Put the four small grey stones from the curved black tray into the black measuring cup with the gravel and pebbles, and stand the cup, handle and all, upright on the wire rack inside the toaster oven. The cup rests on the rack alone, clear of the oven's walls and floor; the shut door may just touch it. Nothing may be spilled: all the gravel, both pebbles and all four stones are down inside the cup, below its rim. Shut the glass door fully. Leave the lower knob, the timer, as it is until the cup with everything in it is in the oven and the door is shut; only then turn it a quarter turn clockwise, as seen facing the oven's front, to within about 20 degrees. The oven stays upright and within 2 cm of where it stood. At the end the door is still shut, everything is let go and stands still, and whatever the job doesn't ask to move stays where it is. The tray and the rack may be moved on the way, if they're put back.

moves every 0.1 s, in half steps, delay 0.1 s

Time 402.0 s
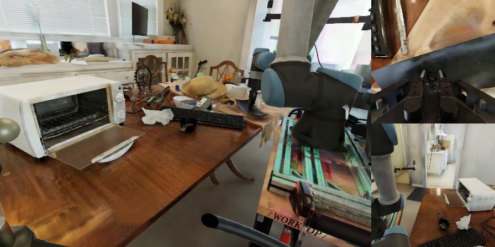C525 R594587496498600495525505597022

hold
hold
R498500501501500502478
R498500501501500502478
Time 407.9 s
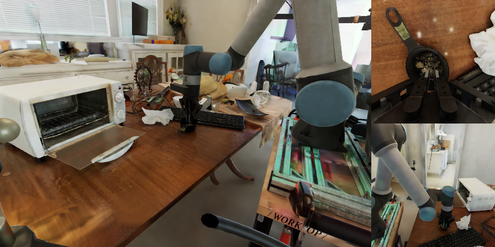C525 R508586445500600500434500575009

R502506495
R502504495
R503502497
hold
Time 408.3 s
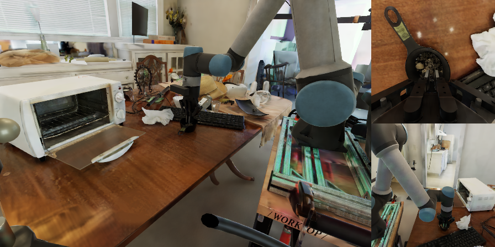C525 R508588444500600500434500575009

hold
hold
hold
hold
R498498501500500500514
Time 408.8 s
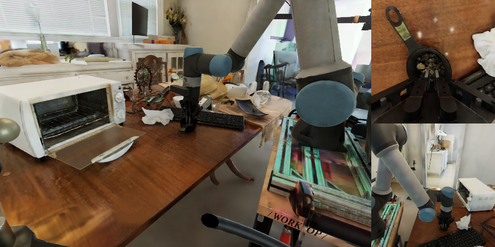C525 R508588444500600500434500575009

R498498501500500500512
R499478503500500500512
R502458504500500500512
R521434517501500502505
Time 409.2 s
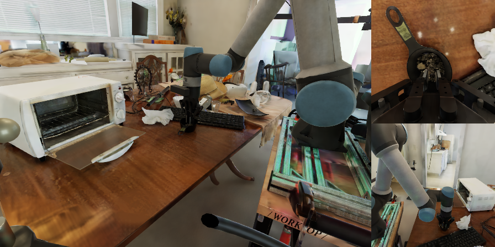C525 R509587444501600500434501575019

R541416527
R553418535
R560426534
R547448527
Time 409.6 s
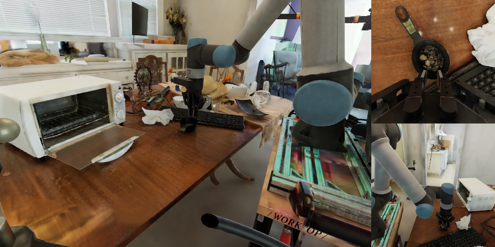C525 R512579446500600500434500575021

R533466518
R519482509
R511492504
R505496502
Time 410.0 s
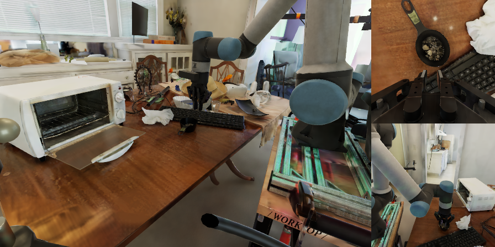C525 R517574449500600500434500575021

R504500500
hold
hold
hold
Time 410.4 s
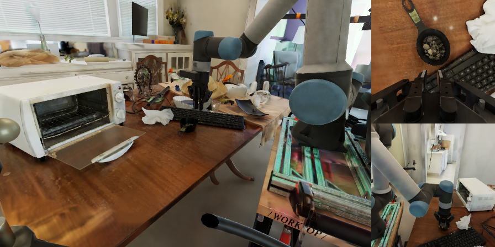C525 R517573449500600500434500575021

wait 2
R506500513
R529502539499500498500
R566506582498502496500
R612512625497504495500
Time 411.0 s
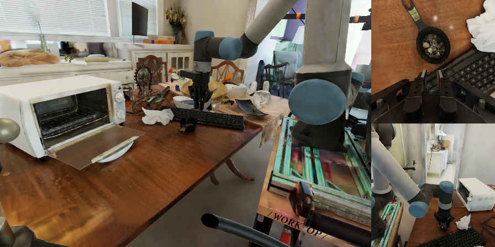C525 R519573451500600500434500575021

R664516660495506494500
R712520680495506494500
R679518640496504495500
R709520635493506494500
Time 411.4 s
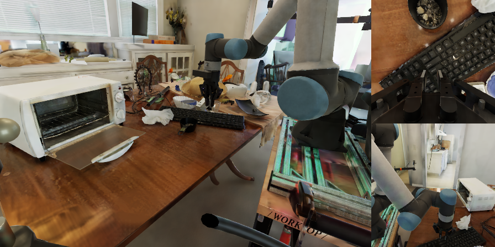C525 R535575468502600499436502577021

R733520624491506495500
R690516593494504496500
R713518585492504497500
R721518568491506500500
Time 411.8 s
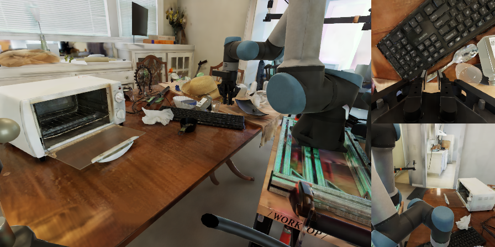C525 R560577484504600496437505578021

R726518557491506500500
R710518540491506500500
R666514525494504501500
R611510513
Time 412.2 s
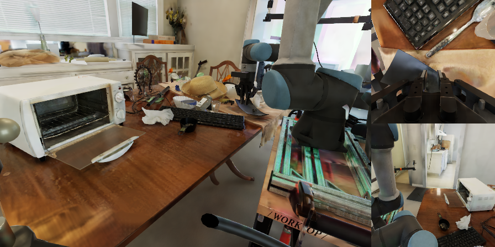C525 R586578492503600493439507579021

R566508505
R534506502
R517504499
R508504498
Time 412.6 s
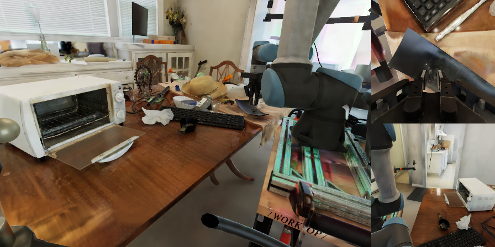C525 R596579493503600492440508579021

R504504498
hold
hold
hold
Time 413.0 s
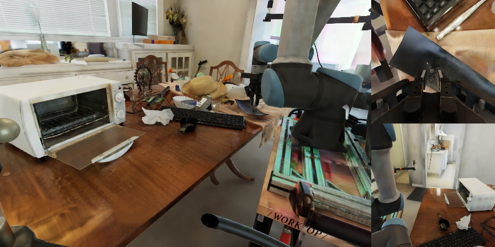C525 R597579493503600492440508579021

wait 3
R500514500
R502546495
R503560492
R501554493
R502538495
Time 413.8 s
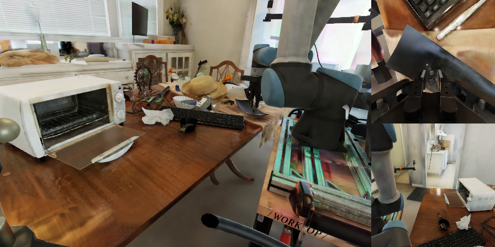C525 R597584492503600492440509579021

R501522497
R502512499
R502506499
hold
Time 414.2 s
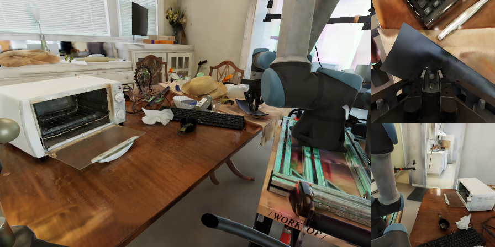C525 R597587492503600492440509579021

hold
hold
hold
hold
R500498500499500498479
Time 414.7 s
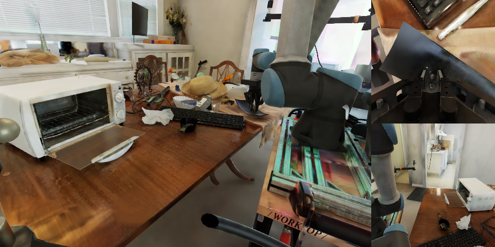C525 R597588492503600492440509579021

R500498500499500498479
R500498500499500498479
hold
R499498503500500500491
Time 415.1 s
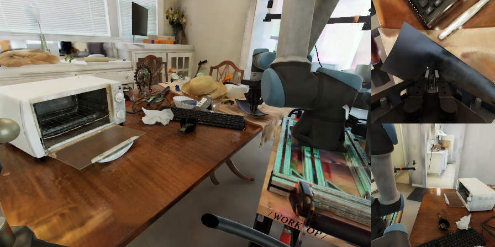C525 R597588491504600491440509579008

R499498503500500500492
R494478501500500500492
R490458498500500500492
R464436484
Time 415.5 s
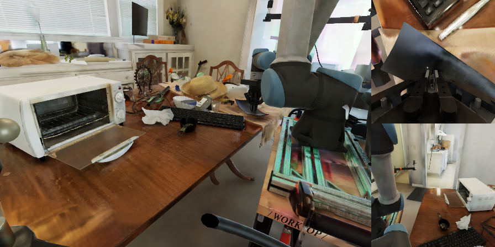C525 R597587491504599491440510579008

R442420469
R432422463
R429426460
R446446470
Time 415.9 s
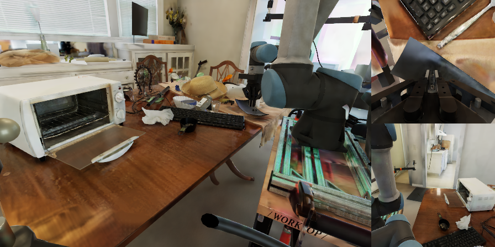C525 R592579488504599491440510579008

R465466481
R480480489
R489490496
R495494498
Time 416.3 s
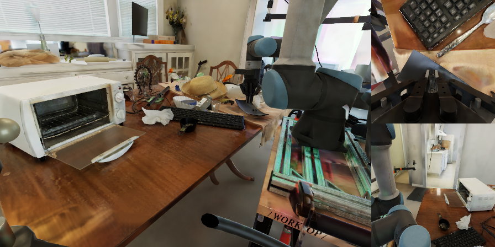C525 R587574485504599491440510579008

R496498502
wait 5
R493502499
R471502498
R438506493502502499492
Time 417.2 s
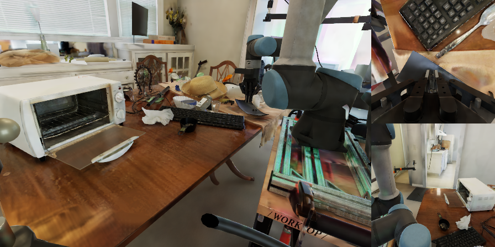C525 R586573485504600491440509579008

R396508488504504500492
R355512476506506499492
R315516462508508498492
R285520438508508498492
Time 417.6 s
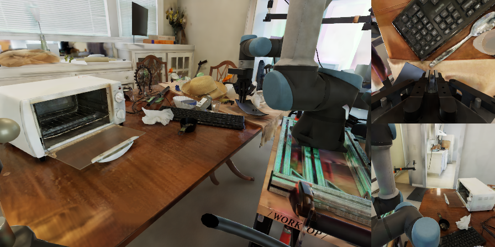C525 R575574484504600493441508580008

R263522415509508500492
R312518426507506501492
R306520404505508502492
R306522384506508504492
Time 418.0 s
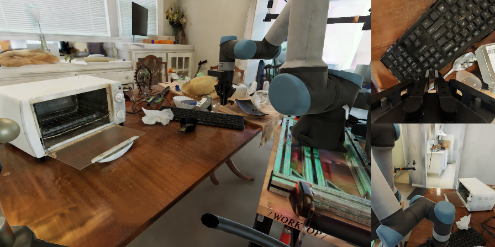C525 R549576477504600496444505582008

R294524359506508504492
R340520382503506503492
R345520369503506503492
R358520363503506503492
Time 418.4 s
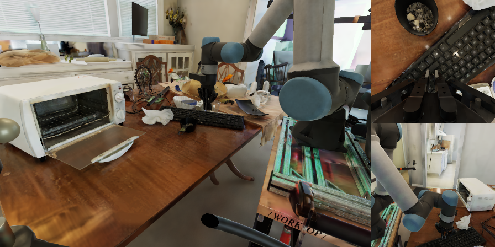C525 R526578463502600499446502584008

R367520359502506504492
R384520368502506504492
R414516394502506504492
R445512428
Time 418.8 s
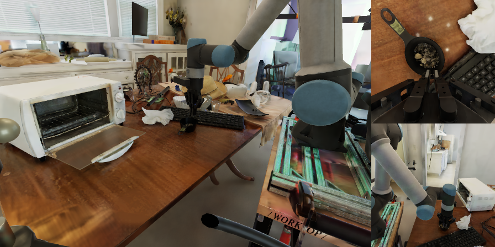C525 R510580447501600500448500586008

R469508457
R485506476
R494504487
R497502495
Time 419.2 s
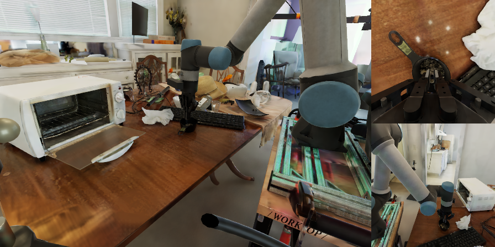C525 R505581440500600500450499586008

hold
R503500503
R504500505
R504500505
R504500505
